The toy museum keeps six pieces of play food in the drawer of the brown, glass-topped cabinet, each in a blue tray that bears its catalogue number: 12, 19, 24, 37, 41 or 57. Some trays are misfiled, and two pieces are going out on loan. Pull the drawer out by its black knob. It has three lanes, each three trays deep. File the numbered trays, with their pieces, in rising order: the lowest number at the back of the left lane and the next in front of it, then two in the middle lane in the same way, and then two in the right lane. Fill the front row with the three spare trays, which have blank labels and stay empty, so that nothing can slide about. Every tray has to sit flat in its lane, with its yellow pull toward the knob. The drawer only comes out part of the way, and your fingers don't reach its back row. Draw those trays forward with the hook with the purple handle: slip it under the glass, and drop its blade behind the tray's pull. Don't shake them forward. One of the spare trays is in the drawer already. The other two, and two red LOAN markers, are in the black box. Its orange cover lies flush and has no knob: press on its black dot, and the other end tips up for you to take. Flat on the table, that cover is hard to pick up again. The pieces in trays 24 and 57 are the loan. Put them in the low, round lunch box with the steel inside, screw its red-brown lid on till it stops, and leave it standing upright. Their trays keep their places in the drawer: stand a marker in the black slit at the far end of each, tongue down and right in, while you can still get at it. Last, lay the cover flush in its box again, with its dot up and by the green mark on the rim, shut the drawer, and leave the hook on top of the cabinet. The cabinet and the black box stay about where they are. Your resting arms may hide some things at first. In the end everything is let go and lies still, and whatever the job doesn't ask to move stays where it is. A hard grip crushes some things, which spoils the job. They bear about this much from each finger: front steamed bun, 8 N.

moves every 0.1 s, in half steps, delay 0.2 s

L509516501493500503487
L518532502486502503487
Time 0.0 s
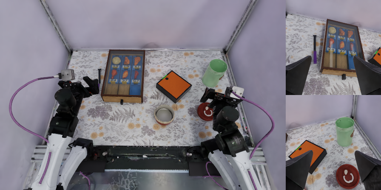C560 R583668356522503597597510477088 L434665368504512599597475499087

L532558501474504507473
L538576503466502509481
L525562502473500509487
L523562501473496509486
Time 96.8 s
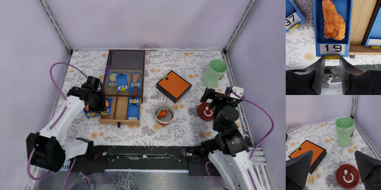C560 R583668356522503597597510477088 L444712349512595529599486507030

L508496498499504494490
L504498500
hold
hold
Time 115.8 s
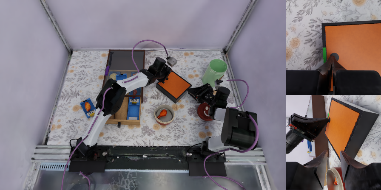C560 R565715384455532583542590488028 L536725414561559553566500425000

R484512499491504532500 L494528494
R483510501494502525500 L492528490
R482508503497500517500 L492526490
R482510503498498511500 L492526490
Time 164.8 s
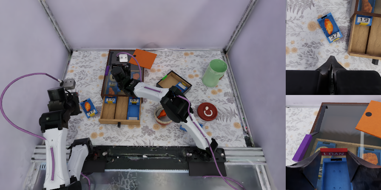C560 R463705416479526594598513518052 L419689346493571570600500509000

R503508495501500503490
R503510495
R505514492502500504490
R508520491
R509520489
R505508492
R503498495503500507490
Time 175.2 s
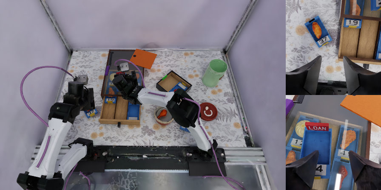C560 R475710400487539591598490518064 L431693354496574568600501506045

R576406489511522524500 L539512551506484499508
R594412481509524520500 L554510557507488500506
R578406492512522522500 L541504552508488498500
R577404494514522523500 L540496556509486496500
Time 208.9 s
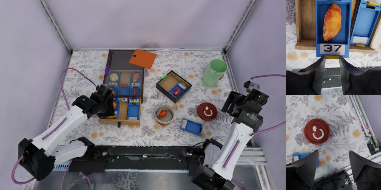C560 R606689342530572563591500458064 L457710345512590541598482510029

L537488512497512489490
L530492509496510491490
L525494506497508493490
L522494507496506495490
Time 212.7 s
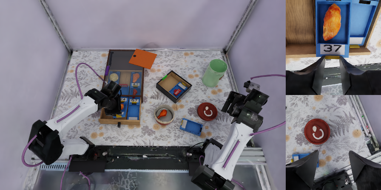C560 R606689342530572563591500458064 L464716347515595529598483505030

L485506505
L481508507
L479508508
L480508506
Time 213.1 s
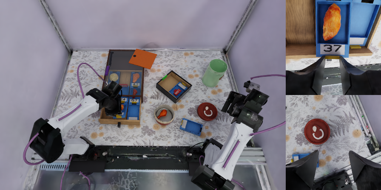C560 R606689342530572563591500458064 L464717347514595528599484505030

L486508503
L490514508503502507500
L493520515508502510500
L497526524512504515500
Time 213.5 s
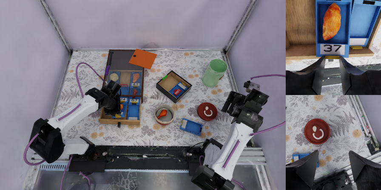C560 R606689342530572563591500458064 L463717347514595528599484504030

L498532534517504518500
L499532542514504518500
L499526547511504516500
L498520548509502513500
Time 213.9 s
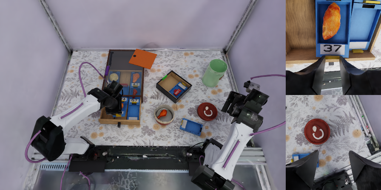C560 R606689342530572563591500458064 L464718349511595530599488501030

L499514547510502511500
L500508545511502509500
L499506542509502508500
L500502540510500506500
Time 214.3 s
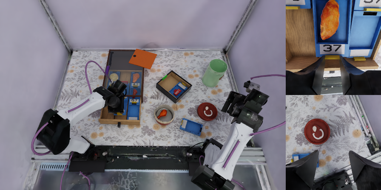C560 R606689342530572563591500458064 L464722353507595530600493498030

L500504531508498505500
L497508519507498504500
L499510513506498506500
L497510512506498506500
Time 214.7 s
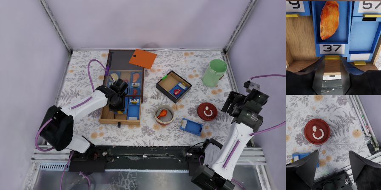C560 R606689342530572563591500458064 L465723355505595531600496496030

L496508514506496506500
L494508513505496503500
L494508513505496503500
L495508511505496503500
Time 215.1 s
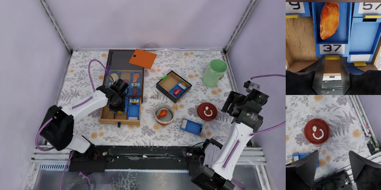C560 R606689342530572563591500458064 L465723355505595531600496496030

L495508511505496503500
L495506511505496503500
L496506507
L496504502
L496504500
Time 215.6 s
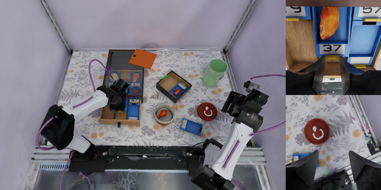C560 R606689342530572563591500458064 L465723357504594533600497497030

L495504497
L496504495
L496504495
L494502494
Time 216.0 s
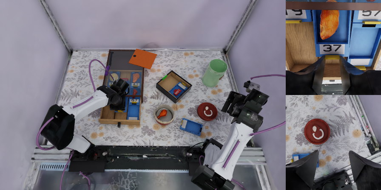C560 R606689342530572563591500458064 L465724358503594534600497497030

L494502494
L494502494
L496502495
L496502495
L496502495
L496502495
L496502495
L496502495
L496502495
L496502495
L496502495
L498510492497500505514
L503520488496500507500
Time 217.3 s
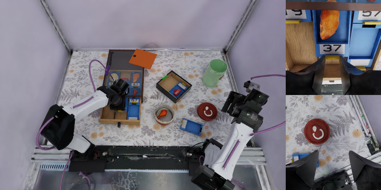C560 R606689342530572563591500458064 L465724358503594535600497498030

L506526483496502507514
L513526482496504502500
L513522472
L515516465499502494500
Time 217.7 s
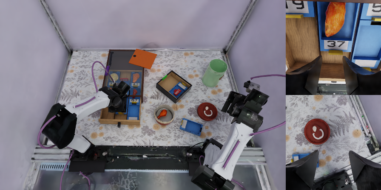C560 R606689342530572563591500458064 L463727355498595532600503499044

L518516471501504491500
L525508490505502489500
L526498507509502486464
L527496510506502487464
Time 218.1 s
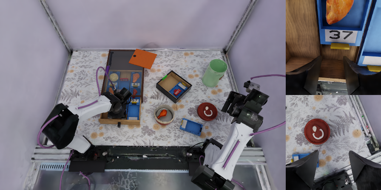C560 R606689342530572563591500458064 L461732348493596527600507498045

L527494510504504486474
L528492508504504486500
L530492509504506486500
L528492508504506486500
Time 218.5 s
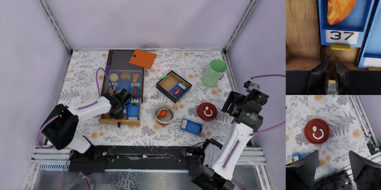C560 R606689342530572563591500458064 L461733348493596529600507500009

L528492508504506486500
L523490517507504488500
L516488524511504493500
L509488534515502495500
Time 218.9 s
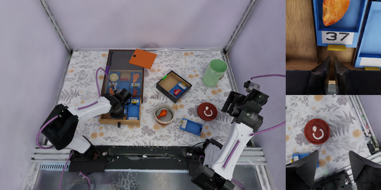C560 R606689342530572563591500458064 L463732349497595530600504499008

L505486541517502499500
L502486560522502499500
L500486575525502502500
L496486571522502502500
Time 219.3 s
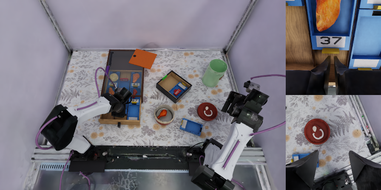C560 R606689342530572563591500458064 L466731351501594534600500498008

L496490573521500504500
L499490573520500506500
L500490575520500506500
L501488574521500504500
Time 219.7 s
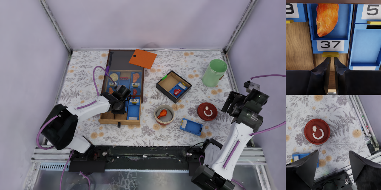C560 R606689342530572563591500458064 L466731357502592540600499497008

L500484564519500503500
L500486559518498505500
L501488555517498503500
L500492557514498504500
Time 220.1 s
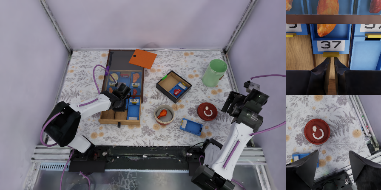C560 R606689342530572563591500458064 L466732362502590543600499496008

L500492557515498502500
L500492557515498502500
L500490552515498502500
L501488548514498504500
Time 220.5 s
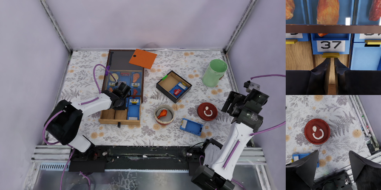C560 R606689342530572563591500458064 L466732365502589545600500496008

L499486542512498503500
L499486539512498503500
L498486537511498502500
L498486537510498504500
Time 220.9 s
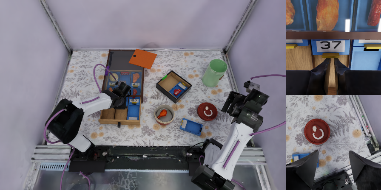C560 R606689342530572563591500458064 L466733366502588547600499496008

L499488532510498504500
L498492522508498503500
L497498508
hold
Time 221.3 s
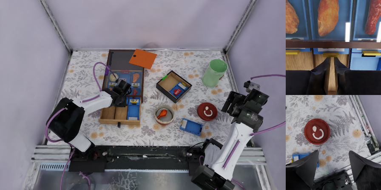C560 R606689342530572563591500458064 L466731370501587550600500497008

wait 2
L498482492
L499464487
L501432477497500501500
L502404466
